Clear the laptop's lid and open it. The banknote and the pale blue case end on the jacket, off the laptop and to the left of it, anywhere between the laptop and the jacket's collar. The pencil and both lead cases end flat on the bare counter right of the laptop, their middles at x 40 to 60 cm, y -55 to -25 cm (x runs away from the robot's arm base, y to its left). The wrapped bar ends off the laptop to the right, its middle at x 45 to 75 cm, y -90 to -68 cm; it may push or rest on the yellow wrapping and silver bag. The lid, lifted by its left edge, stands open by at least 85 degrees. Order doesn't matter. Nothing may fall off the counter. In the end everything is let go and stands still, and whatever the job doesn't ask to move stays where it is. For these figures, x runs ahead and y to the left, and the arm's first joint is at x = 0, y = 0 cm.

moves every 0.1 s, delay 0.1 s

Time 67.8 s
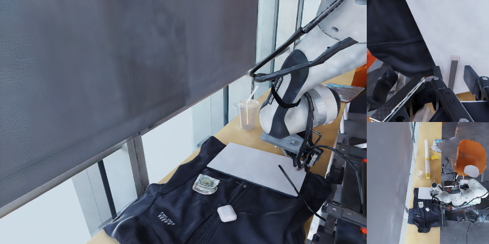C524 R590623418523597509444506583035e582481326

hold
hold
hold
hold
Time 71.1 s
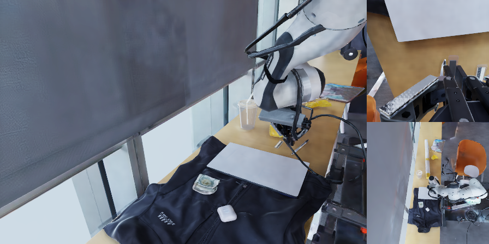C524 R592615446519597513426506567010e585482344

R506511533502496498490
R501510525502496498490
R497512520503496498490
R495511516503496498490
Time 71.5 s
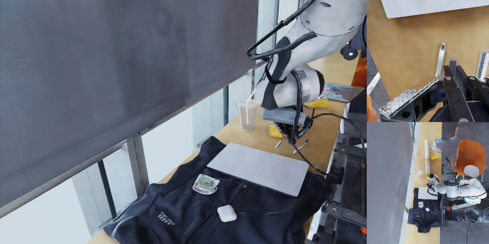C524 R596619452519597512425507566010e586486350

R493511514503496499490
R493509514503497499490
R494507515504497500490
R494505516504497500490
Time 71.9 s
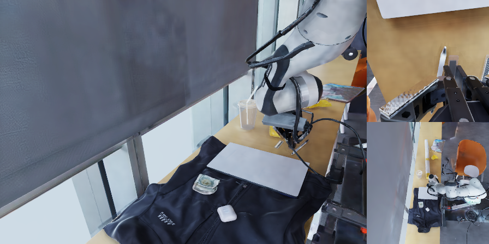C524 R596624452520597511425508565010e586489352

R493505515504497500490
R493505515504497500490
R492503514504497500490
R492500514504498500490
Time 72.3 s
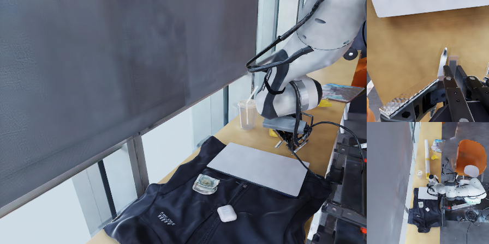C524 R597626453520597512424508565010e586491353

R492499513503498500490
R492497513504498500490
R492497512503498501490
R492497512503498500490
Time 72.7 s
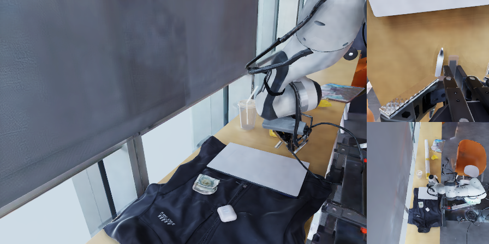C524 R596627454520597512424508565010e586492353

R493497510503498500490e499505499
R496498507
R499498504
R501498502
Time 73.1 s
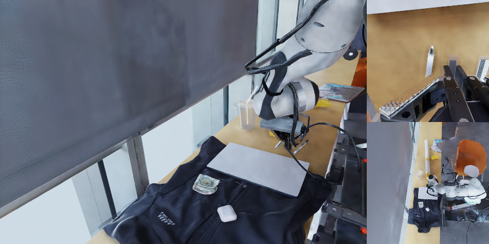C524 R594626456520597515423506564010e586492353

R501498501
R501498500
hold
R500499498
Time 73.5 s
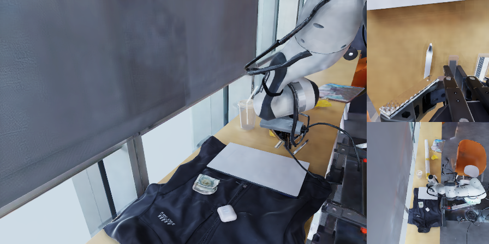C524 R595626457520597515423506564010e586493353

R500499498
R500500498
R501500498
R501500498
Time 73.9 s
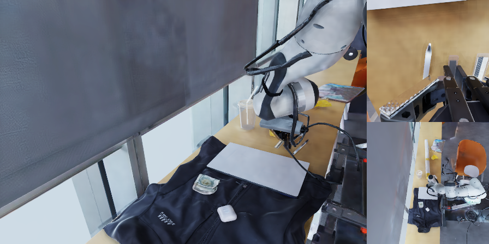C524 R594626456520597516423505563010e586493353

R502500498
R501499498
R501499498
R501498498499501500530
R501498498499501500530
R501497498499501500529
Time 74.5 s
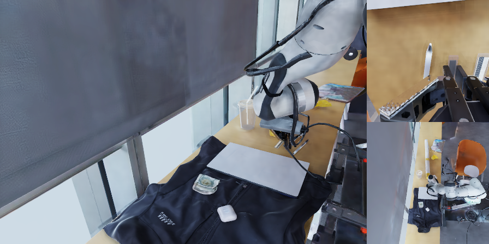C524 R595626457520597516423506563020e586493353

R500496498500500501520
R496475494499499500512
R493455491499498500500
R486450482498492499500
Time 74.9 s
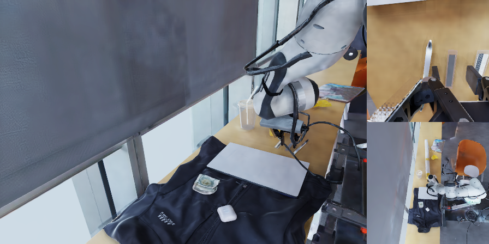C524 R595623458521596517423506563041e585491351

R479453473496487498500
R477468464494481497500
R477480460493477495500
R479489460493475494500
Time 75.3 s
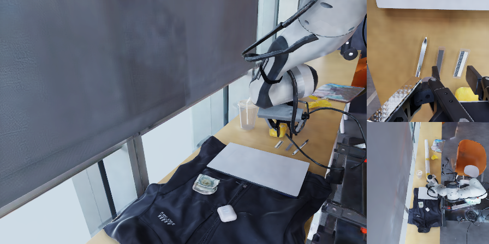C524 R587612452520596518414509550041e584485343

R479493462494474493500
R478495464495473494500
R476495465495473494500
R476495466495472494500
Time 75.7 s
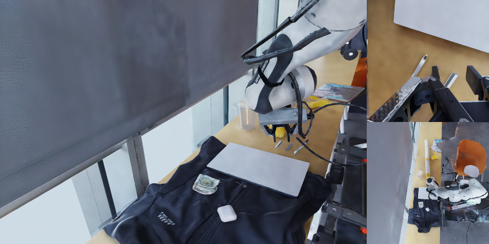C524 R580612442523596519405518525041e583481335

R475494467495472495500
R474494467496472495500
R474494467496472495500e504480483
R474494467495472495500
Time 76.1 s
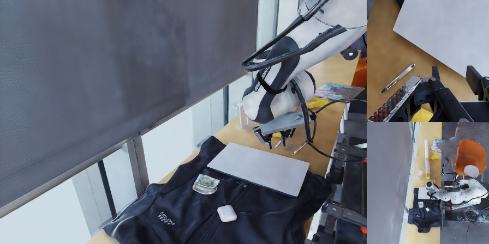C524 R572612433523595522403525498041e583479329

R474494467495472495500
R474494467495472495500
R474494467496472495500
R474493467496472495500
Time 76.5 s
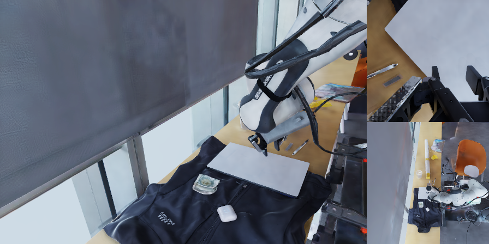C524 R565612424523594524409530470041e583478323

R474494467496472495500
R474494467495472495500
R473494467495472495500
R473494468495472495500
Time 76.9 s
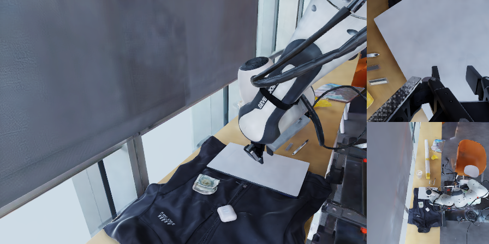C524 R557612414523594527423534446041e584476318

R473494468495472495500
R476497472496476496500
R480500476496479497500
R485509484497485499500
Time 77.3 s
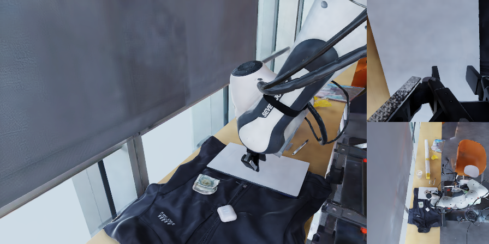C524 R551612406522593528440536428041e584475315

R490515490498490500500
R493513495499494500500
R494515500500496501500
R494515503500497501500
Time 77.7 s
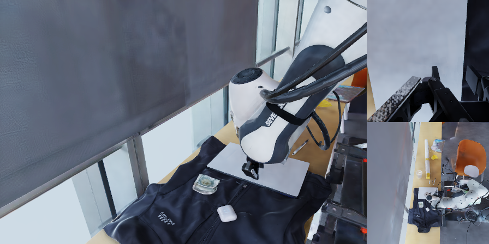C524 R550616402521594528446535424041e584475314

R493516504501497501500
R492515505
R491514505
R490513504
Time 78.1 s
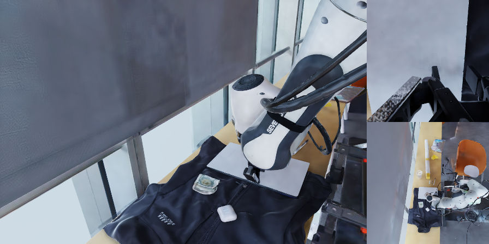C524 R551620402521594528447535423041e583477315

R490513504
R490513504
R490511504
R490508504
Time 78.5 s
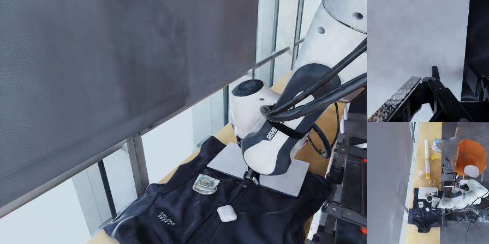C524 R551622402521593529447536423041e583479316

R490506503
R490504503
R490504502
R492503502
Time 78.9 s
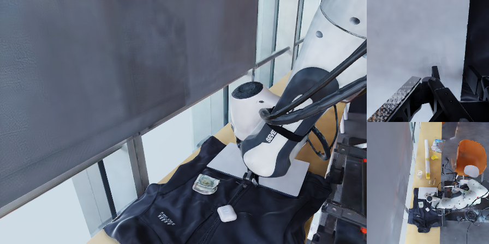C524 R549623403520594529447535423041e582480317

R495502502
R498502501
R499502499
hold
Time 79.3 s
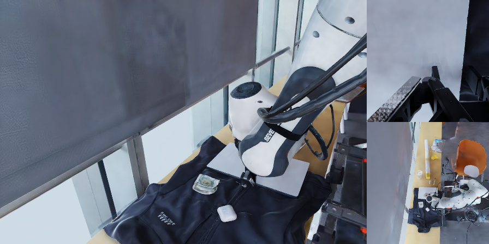C524 R548623403519594529448535422041e582480318

hold
hold
hold
R501500500
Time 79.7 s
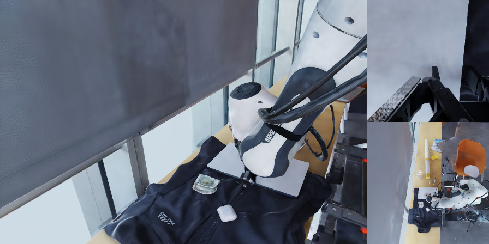C524 R548624403519594529447535422041e582480318

R502500501
R503500503
R505500505
R506500507
R508499509
R508500508
R508500507
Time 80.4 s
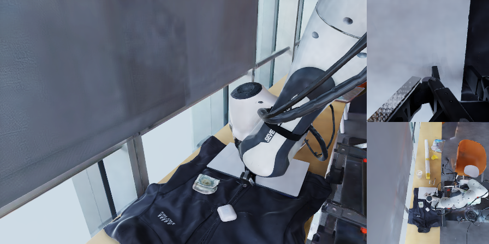C524 R548624405519594530447535423041e582480319

R508500506
R508500505
R508499504
R507499504
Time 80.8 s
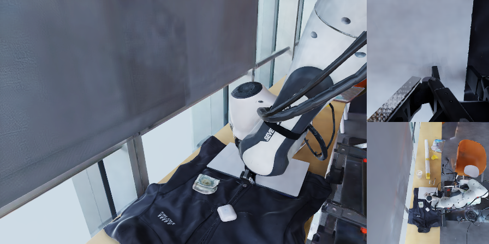C524 R549624405519594529446535423041e582480319

R508496504
R508493504
R508491504
R508488504
R508485504
R508482505
R509479505
R509477505
R509477505
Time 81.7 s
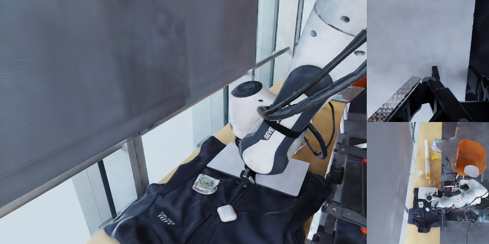C524 R548623406519594529446535423041e582480320

R510478504
R510480504
R511481503
R511482503
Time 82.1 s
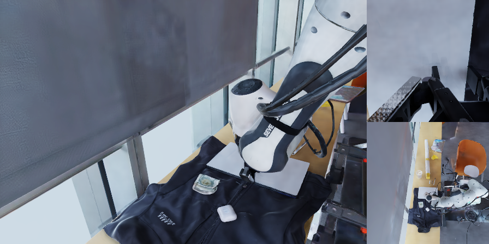C524 R548622406518594530446535423041e583479320

R511482503
R511483503
R510487502
R508493501
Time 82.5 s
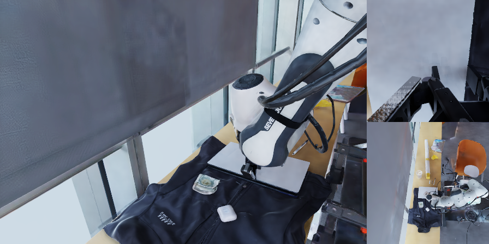C524 R550618408519594529447535422041e583476320

R504500498
R496506492
R492507491
R492507493
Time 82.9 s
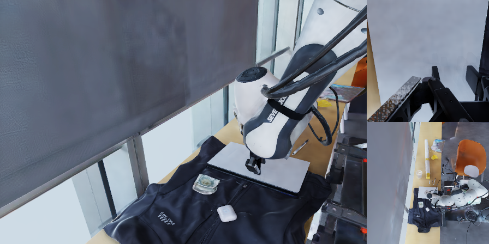C524 R552616408520594529448535422041e584474319

R494506497
R496505501
R497503504
R497503505
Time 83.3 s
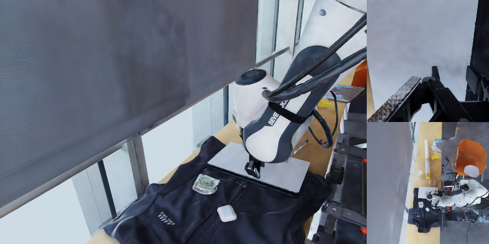C524 R552617406520594529449535422041e584475319

R497503505
R497503505
R498503504
R499502502
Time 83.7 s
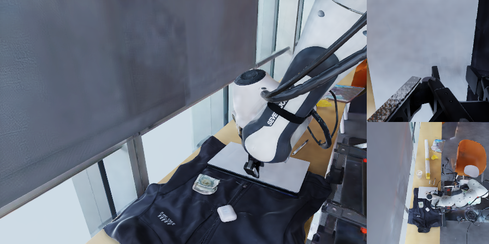C524 R551617407520594529448535422041e584475319

hold
hold
hold
hold
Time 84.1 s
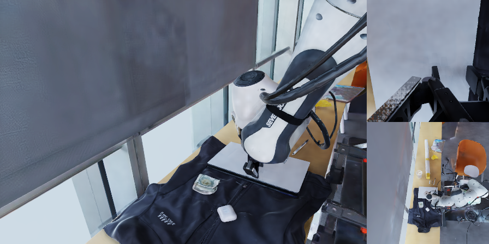C524 R551618407520594529448535422041e584477318

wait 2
R496498494506500495500
R493496490512500491500
R493496490513500490500
R493496491518499487500
R496497495522498484500
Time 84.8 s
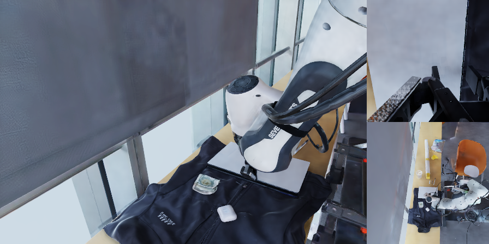C524 R548618402525590536448543426041e583482309

R498499502525498482500
R498501506527498481500
R498500510522498486500
R499500514516498491500
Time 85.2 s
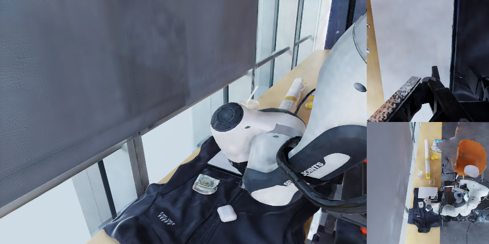C524 R548620399537577552456564437041e584493296

R500499517510498494500
R501495517506499496500
R501493514504500497500
R502493514503500497500
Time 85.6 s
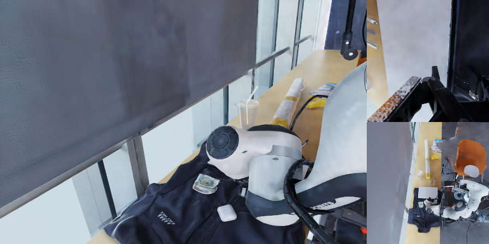C524 R548622400538573557459568440041e585501292

R503494513503500497500
R503494512503500497500
R503494512503500497500
R503494512503500497500
R503494512503500497500
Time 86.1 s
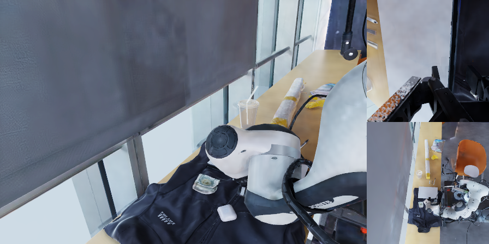C524 R548621401539573557459569440041e584502293

R503495511503500498500
R502497508
R499499501
R496499495
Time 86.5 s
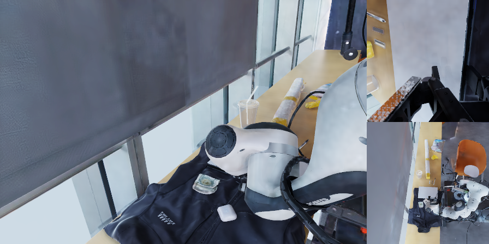C524 R550621405540570559460571442041e584503294

R496498493
R497498493
R500498494
R501498496
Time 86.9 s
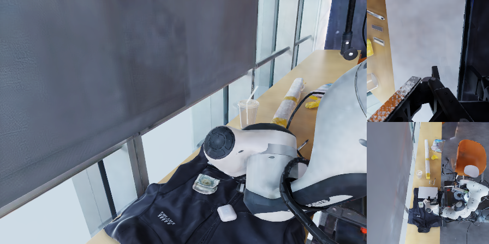C524 R548621404540570559460571442041e584503294

R502498497
R503498499
R503498499
R503498499
R502498499
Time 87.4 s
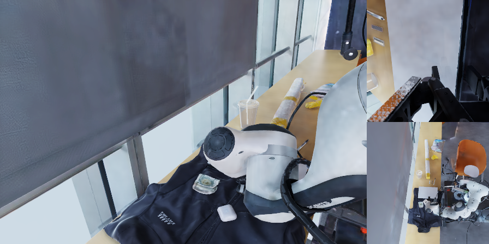C524 R548620404540570559460571442041e584503293

R502499499
R501499498
hold
hold
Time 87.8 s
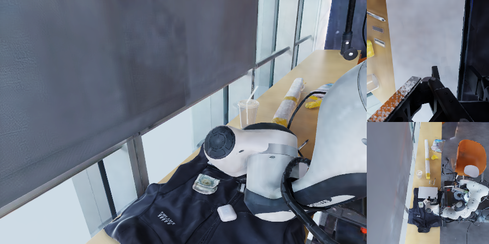C524 R549620404540570559460571442041e584502293

hold
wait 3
R501501503
R503501505
R504501507
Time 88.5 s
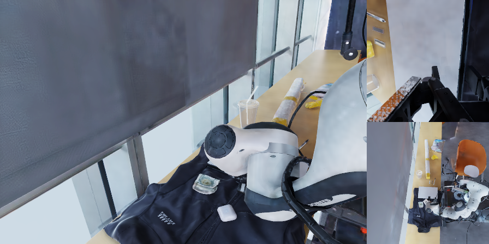C524 R549620404540570559460571442041e584502293

R504501508
R501501508
R500501507
R498500506
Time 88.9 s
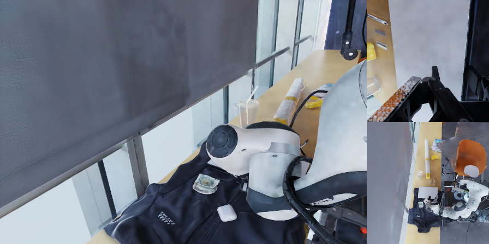C524 R551620405541570559460572443041e584502293

R497500506
R497497506
R497493506
R498489506
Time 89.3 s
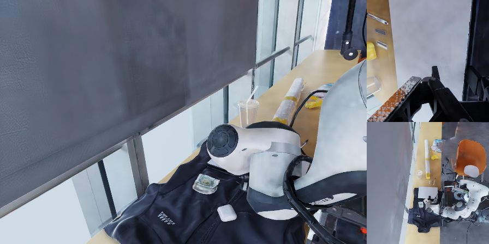C524 R551619405541570559460572443041e584501293

R499486505
R499487505
R500489505
R500491506
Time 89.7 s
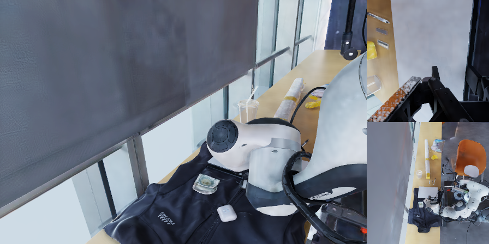C524 R550618405540571558460571442041e584500293

R500493506
R500494506
R500494506
R501495505
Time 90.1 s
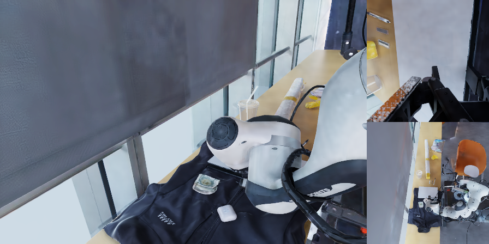C524 R550616405540571558460570442041e584499293

R501497505
R501499503
R500502499
R498504497
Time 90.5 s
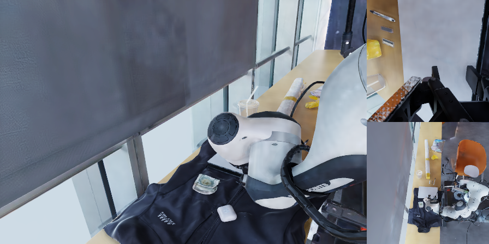C524 R551615407540570559460571442041e584499293

R498504497
R498504497
R498503497
R498502498
hold
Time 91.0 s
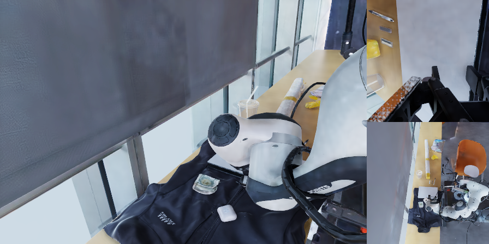C524 R551616406540571559460571442041e584499293

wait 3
R496500497
R493500492
R492503491
R494505491
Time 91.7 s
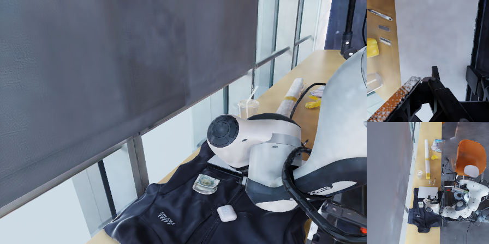C524 R549616405539571559461570441041e585499293

R498508494
R501510497
R503509502
R505508506
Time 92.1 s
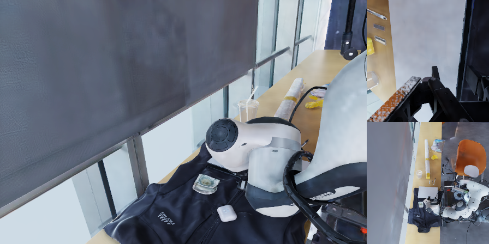C524 R548618403538571559461570440041e585499292

R506506509
R506505511
R505504510
R504504510
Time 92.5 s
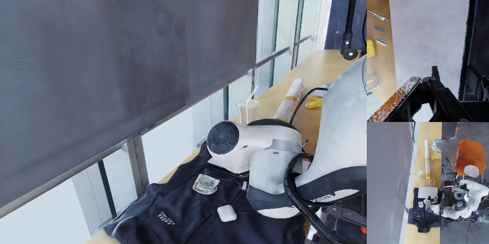C524 R550618404540571559461571441041e584500293

R503503510
R502503508
R501503507
R501503506
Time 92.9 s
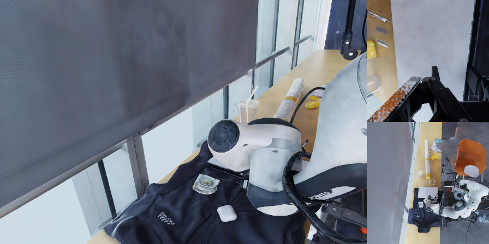C524 R551618406540571559460571442041e584500294

R501503506
R501503506
R501503506
R501503506
R501502505
R500501504
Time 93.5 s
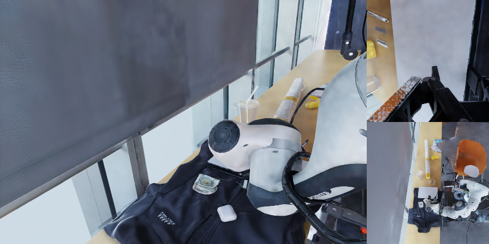C524 R551619406540571559460571442041e584501294

R500500503
hold
hold
hold
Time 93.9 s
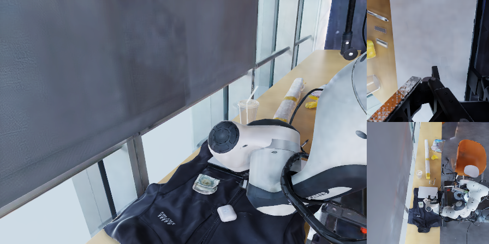C524 R551619407540571559460571442041e584501295

hold
R501496501
R501494501
R502487502
R503480503
R504469505
R507460507
R512449509
R517442511
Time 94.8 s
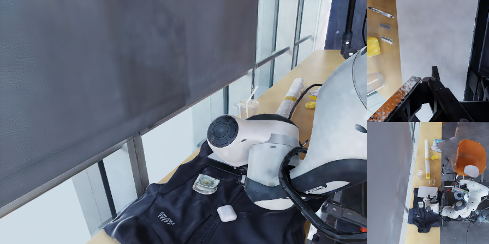C524 R550614410539570560460572443041e584499294

R524437515
R529436519497500498500
R535439525497500498500
R539442530497500498500
